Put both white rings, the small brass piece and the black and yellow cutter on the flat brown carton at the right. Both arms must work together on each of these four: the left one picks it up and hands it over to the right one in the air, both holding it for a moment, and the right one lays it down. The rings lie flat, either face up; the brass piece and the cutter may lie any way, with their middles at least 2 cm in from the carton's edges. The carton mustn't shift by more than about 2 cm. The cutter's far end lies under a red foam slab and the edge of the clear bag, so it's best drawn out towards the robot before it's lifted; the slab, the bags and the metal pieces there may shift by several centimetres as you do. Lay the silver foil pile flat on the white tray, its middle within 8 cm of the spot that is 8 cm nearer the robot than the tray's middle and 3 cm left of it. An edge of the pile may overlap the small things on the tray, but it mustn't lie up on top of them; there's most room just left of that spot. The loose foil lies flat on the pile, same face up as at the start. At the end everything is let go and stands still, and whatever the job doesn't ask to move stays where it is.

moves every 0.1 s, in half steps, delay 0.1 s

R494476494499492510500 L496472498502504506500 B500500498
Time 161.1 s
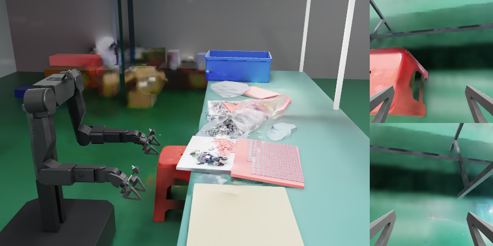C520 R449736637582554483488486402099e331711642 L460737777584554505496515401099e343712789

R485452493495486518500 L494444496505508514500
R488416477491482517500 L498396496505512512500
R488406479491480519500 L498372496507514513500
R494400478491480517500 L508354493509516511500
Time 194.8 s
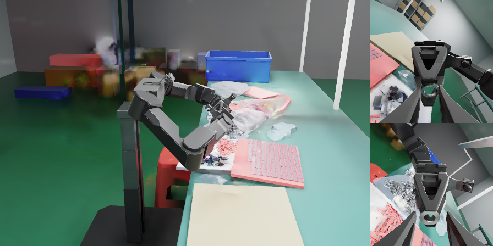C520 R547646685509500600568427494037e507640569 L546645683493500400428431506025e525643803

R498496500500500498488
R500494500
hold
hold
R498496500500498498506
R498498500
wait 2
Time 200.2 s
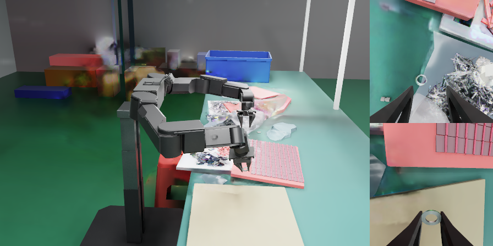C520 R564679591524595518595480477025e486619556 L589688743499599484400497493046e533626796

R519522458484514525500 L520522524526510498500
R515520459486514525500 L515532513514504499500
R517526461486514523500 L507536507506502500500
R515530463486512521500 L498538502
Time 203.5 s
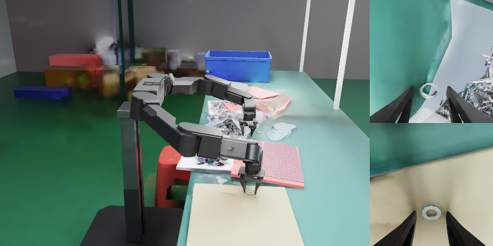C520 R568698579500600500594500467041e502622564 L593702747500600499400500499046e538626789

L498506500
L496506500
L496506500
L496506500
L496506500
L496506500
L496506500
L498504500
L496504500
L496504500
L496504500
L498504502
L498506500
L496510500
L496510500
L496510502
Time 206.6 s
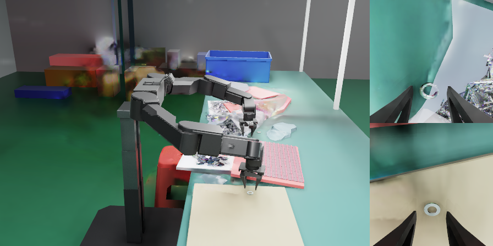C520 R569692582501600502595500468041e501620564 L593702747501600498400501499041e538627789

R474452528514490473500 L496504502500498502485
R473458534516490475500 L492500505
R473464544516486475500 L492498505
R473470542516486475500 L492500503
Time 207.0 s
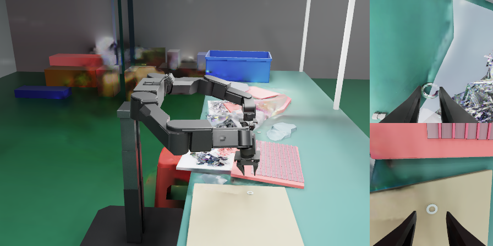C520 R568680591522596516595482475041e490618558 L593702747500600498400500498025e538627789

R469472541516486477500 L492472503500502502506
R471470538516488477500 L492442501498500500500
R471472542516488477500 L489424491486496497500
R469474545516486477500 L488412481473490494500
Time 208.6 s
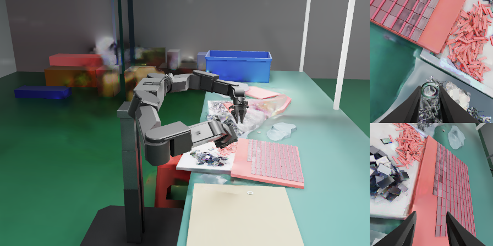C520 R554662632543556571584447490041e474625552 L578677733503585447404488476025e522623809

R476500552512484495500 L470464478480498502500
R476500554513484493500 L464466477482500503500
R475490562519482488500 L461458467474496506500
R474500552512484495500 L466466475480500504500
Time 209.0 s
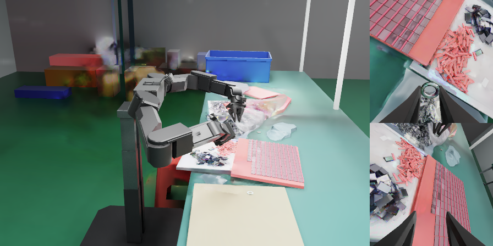C520 R551659642540544581581442492041e476628553 L573673728502576435406480473025e519624811

R474498556512484495500 L462470475481502508500
R479490562519482490500 L459462465475498510500
R478498550514484495500 L464470475482500505500
R480494554514484495500 L458468473481502508500
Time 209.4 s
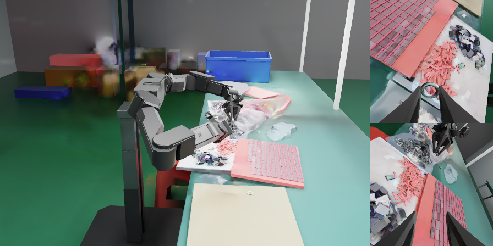C520 R547658653533533589578438494041e480632554 L567669722499566425408470475025e516625813

R487480559517482489500e531542518 L457462463473500510500
R486490547511486493500e527538514 L464470475482502505500
R488486551516484495500 L460472475483502507500
R494476553519482490500 L457460467475498512500
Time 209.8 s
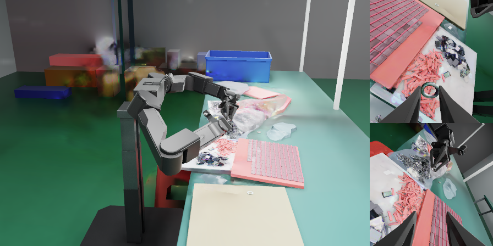C520 R545654663525522594575434496041e487638557 L561666716496554416411460479025e515627814

R499486544513488493500 L462470477483502507500e487514509
R502486546514488495500 L460470471482502505500e491518507
R506478546517486491500 L461462463475498510500
R507484540513488493500 L460468471481504508500
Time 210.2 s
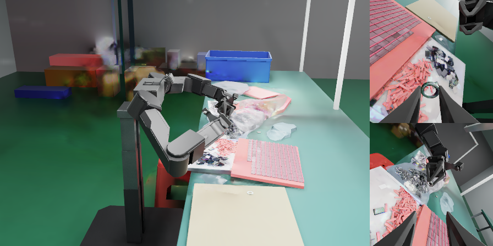C520 R545648673514507599570429495041e494643562 L554661709494539408416449483025e513630815

R505490532510490497500 L465466467480504506500
R508488525510492495500 L470456454475498510500
R510492519506496496500 L463450439471502512500
R505496512 L463450431471506512500
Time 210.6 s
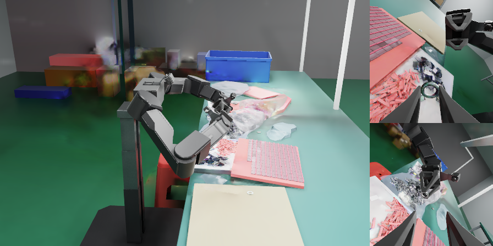C520 R545646679508501600568427495041e499646565 L551657704495527404420442488025e514633815

R504502496 L476462454481504508500
R504502494 L483466463484504505500
R504502494 L489464465482502505500
R504502496 L489464463484502503500
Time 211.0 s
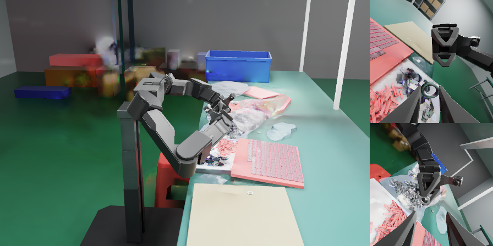C520 R545646680507500600568427495041e500647567 L548652694494512401424435497025e518637810

R504502496 L487468467486502503500
R504502496 L488470477488502503500e509520489
R502502496 L488474481490504503500e507520489
L487474483490504503500
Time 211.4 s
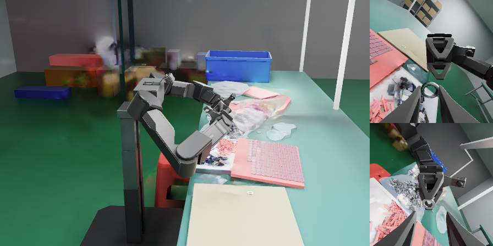C520 R545646680507500600568427495041e500647567 L547650689494505400426432501025e521640807

L491472485492504501500
L491472485492502501500
L491472485492502501500
L489476487494504500500
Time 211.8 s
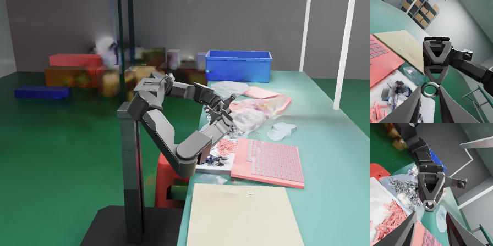C520 R545646679508500600568427495041e500647566 L547648686495502400428431503025e522643806

L489478491496504498500
L492480497e500506498
L492482499e498504500
L492482499
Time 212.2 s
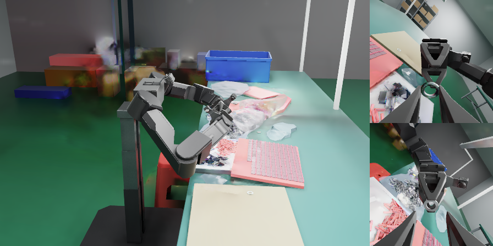C520 R545646679508500600568427495041e500647566 L547647685495501400428431503025e522644805

L490482497
L494488498
L496490498
L500492500
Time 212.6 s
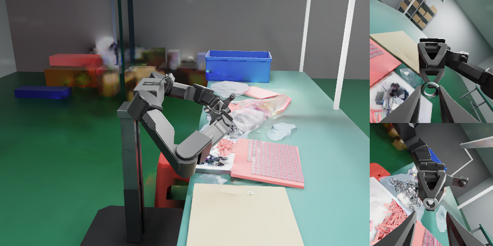C520 R545646679508500600568427495041e500647566 L546647685494500400428431504025e522644805

L500494500
hold
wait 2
R503500514
R504500524
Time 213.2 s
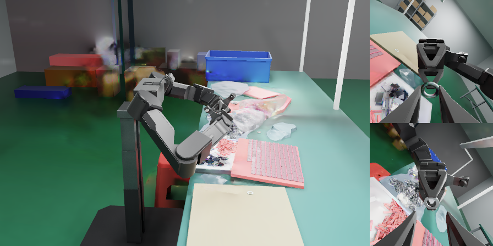C520 R545646679508501600568427495041e500647566 L546646685493500400428431505025e522644805

R500500524
R496498530
R500498530
R498498528
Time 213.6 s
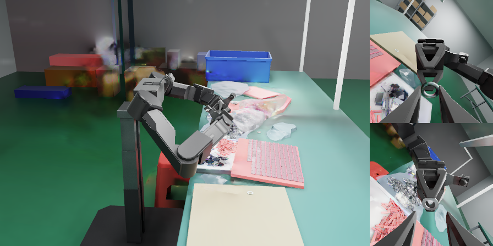C520 R546646682509501600568427494041e502648568 L546646685493500400428431505025e522644805

R498498528
R500498526
R498496524
R498496524
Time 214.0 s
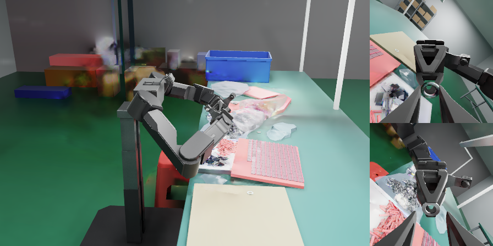C520 R546646684509501600568427494041e504649569 L546646685493500400428431505025e522644805

R500496524
R498496522
R497498516
R499498512
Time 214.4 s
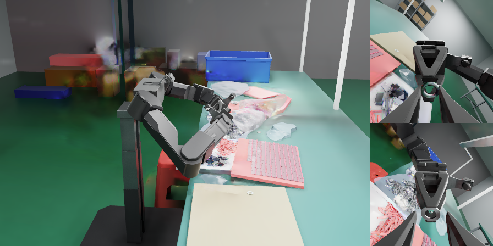C520 R546646686509501600568427494041e505650571 L546646685493500400428431505025e522644805

R499498512
R499498512
R499498512
R499498510
R498498504
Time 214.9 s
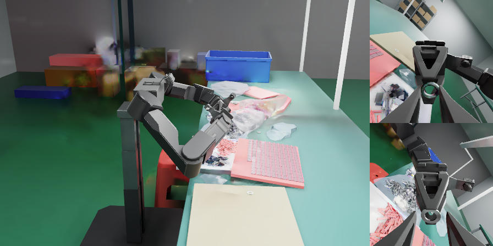C520 R546646687508500600568427495041e506650571 L546646685493500400428431505025e522644805

hold
R500500502500500500479
R500500502500500500479
R500500502500500500488
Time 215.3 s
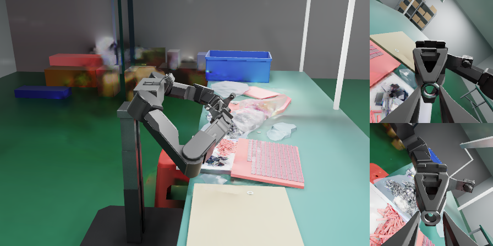C520 R546646687508500600568427495028e506650571 L546646685494500400428431505025e522644805

R500498500502500500495
R500498500502500500495
hold
R500500500500500500506
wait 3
L500500500500500500516
L500500500500500500516
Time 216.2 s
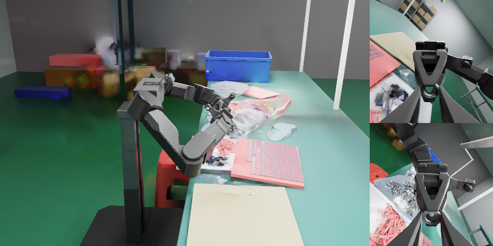C520 R546646687508500600568427495025e506650571 L546646685493500400428431505029e522644805

L500500500498500500511
hold
L502504500
hold
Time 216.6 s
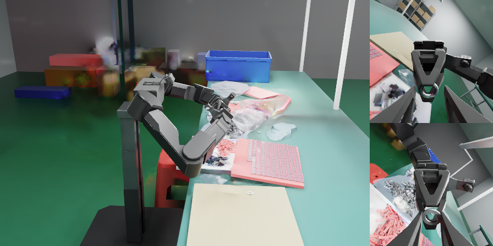C520 R546646687508500600568427495025e506649571 L546645685493499400427431506040e522643806

R500502472498502502500 L510504527502496502500
R498504444 L514506557506496502500
R506514421488512505500 L538518571514488503495
R512520417481522510500 L555526566520480504495
R501514442487514509500 L550522544516482505500
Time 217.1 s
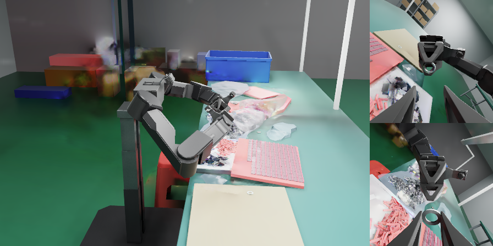C520 R548649676514507599571429495025e499646566 L549649694496507400429429498034e517640811

R494512448487512507500 L550518544518484503500e477492520
R497514442483516509500 L554526554522482504500e475492520
R498510446485512507500 L552514548514482503500
R500508444484514505500 L550526550516482505500
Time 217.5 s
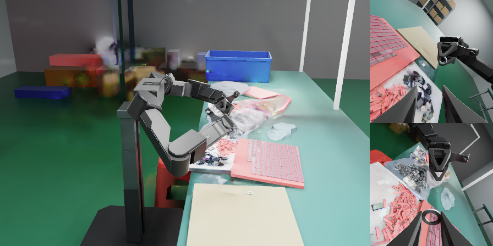C520 R548652667522518596574433496025e491641560 L557652702505520402431430482034e514638814

R501512442483516509500 L554528552521482506500
R498512446485514507500 L548524548518482505500
R502512444485514507500 L552518550518482503500
R499516442483514509500 L552524554522482504500e489500509
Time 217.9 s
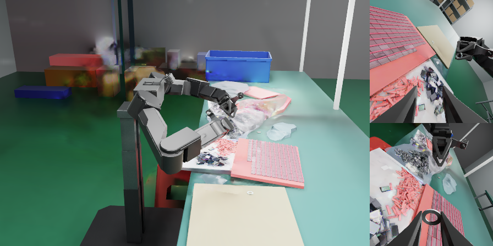C520 R549655658529529591578437496025e485636556 L564657709512532406437430468034e511636816

R502512446487514507500e461482485 L550520550518484503500e489504507
R503510442487516507500e459484485 L552516550514482501500
R503514440485518509500 L553534556523480506500
R501520442485516511500 L548526552518482505500
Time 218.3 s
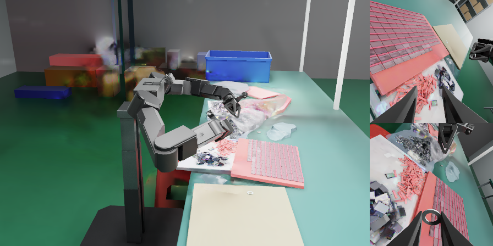C520 R549658649535541584580440496025e480632554 L572662717520545413444433452034e511635816

R503518438485518511500 L550520552518484501500
R505518435483518511500 L555524558524482502500
R503512442487516507500 L548522552518484503500e500502500
R507510439487518507500 L548518550518484503500e502506498
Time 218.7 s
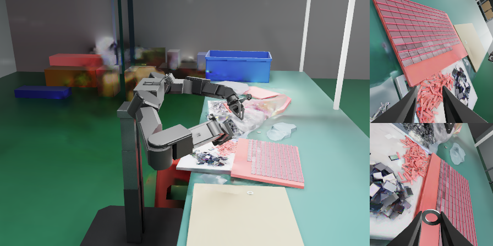C520 R550662638540552576583445493025e475629553 L580666725526557422450439438034e511634816

R503518436483518511500 L554522554520480504500
R502512444487514507500 L543526541516486505500
R505510435485518507500 L543526543518486505500
R504518427479520512500 L552524552525484506500
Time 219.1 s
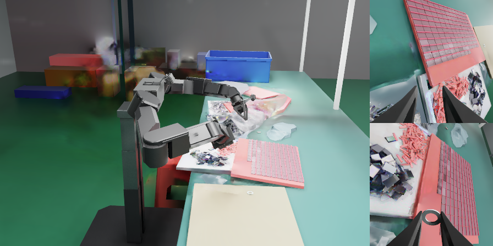C520 R551665630543561567585449491025e471627552 L587670732531566432458445428034e513634815

R504508444487514507500 L541514537516488505500
R503510442487516507500 L541516535517488507500
R501518432481520512500 L542526545525486512500
R502520422479522518500 L550526548527484514500
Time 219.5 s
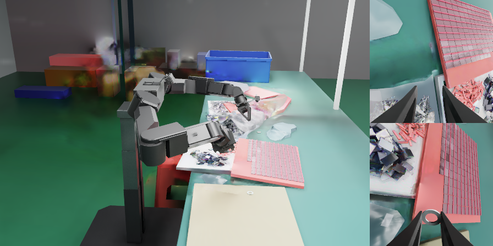C520 R552670618545573552588454488025e469625551 L594676740530579446468456416034e517632812

R504518419479522518500 L550522546527486514500
R506518427481520518500 L546524545527488516500
R503520434482518522500 L543524543527486518500
R505520437482518522500 L541524543527486518500
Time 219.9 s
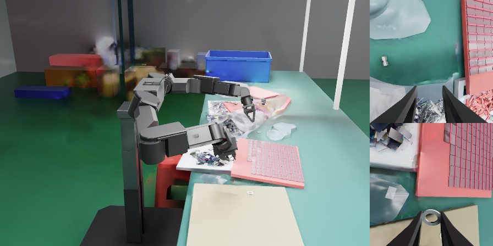C520 R552674606540584536592463484025e469623551 L601680747524589462477467408034e524629807

R508518445484516521500 L539522541527488518500
R507522457486512523500 L537522543528488520500
R509522459486512523500 L537522543528488520500
R507522457486512525500 L540522545527488518500
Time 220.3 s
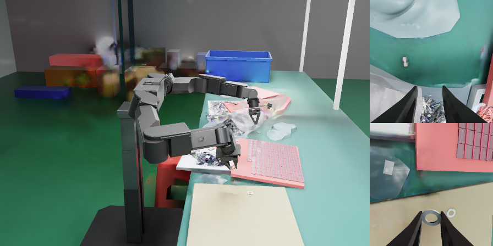C520 R552679595528594521595476478025e473623552 L606685752512597481486482403034e532626798

R507520457486512525500e535508509 L538524545527486518500
R509520457486514525500e537506511 L531530540523488512500
R507524461486514525500 L523534532517490509500e527490456
R503532462486512523500 L510536525508494505500e516492473
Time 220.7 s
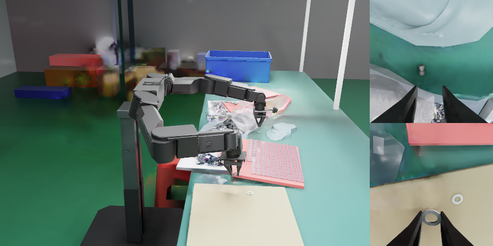C520 R552683586512599507595491472025e480623554 L611691757501600496492496400034e539625787

R505530465488510521500 L508530519504496502500
R504536480495506512500e529490510 L505522514
R506536494e521490508 L501522510
R499520492 L498518506
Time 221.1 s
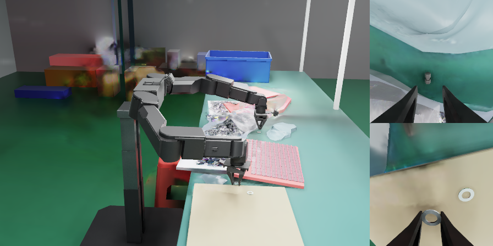C520 R553690581500600501594500467025e486623556 L613695759501600499494499400034e541624784

R500518498 L496522506e503496492
R500520500 L498522506e505494490
R498520502 L501514512
R494524502 L507498510
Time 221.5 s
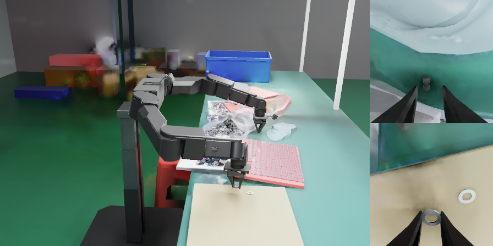C520 R553693580501600500594499467025e487623556 L612700759499600499493499400034e542625783

R496522502e510498503 L505496508
R498518504e510496503 L505496508
R498516500 L505496508
R504508502 L505496508e504482494
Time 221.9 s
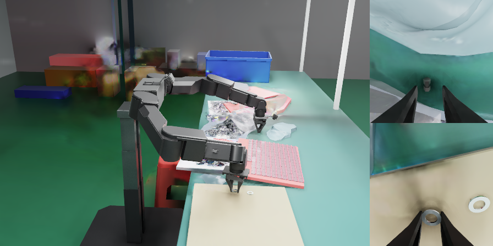C520 R552697580500600500594500467025e487623557 L612700759499600499494499400034e542624782

R504506502 L502496506e504482494
R500504502 L503494510506500498500
hold
L498504496
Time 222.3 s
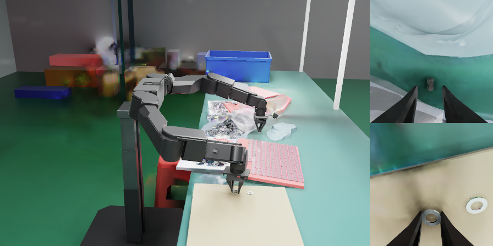C520 R553698580500600500594500467025e488623557 L613699760500600500495500400034e543622782

L498504498
L498504498
L496504498
hold
hold
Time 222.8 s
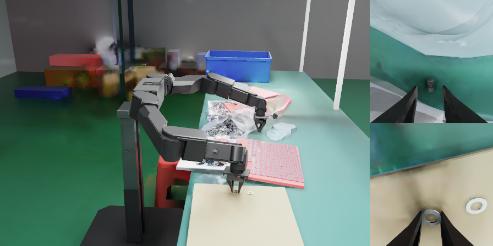C520 R553698580500600500594500467025e488623557 L613699760500600500495500400034e543622782

hold
hold
R498502502498500502517 L500504500
R498502502498500502517 L498510498
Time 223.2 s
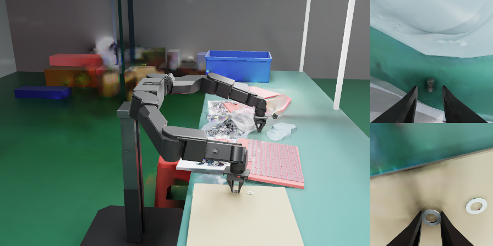C520 R553698580500600500594500467027e488623557 L613699760500600500495500400034e543622781

R500500502500500500512 L496512498
L496516498
L496516498
L496516498
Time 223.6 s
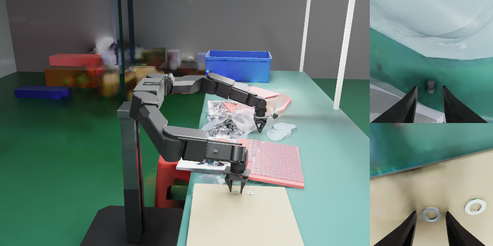C520 R553698580500600500594500467041e488623557 L613700760502600500495500400034e543623781

L494516496
L494512496
L496510494
L496510496
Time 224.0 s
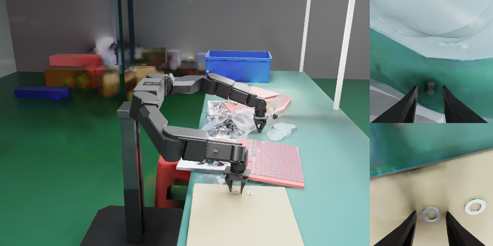C520 R553698580500600500594499467041e488623557 L613700760502600500495500400034e543623781

L496510496
L496508496
L498504496
hold
hold
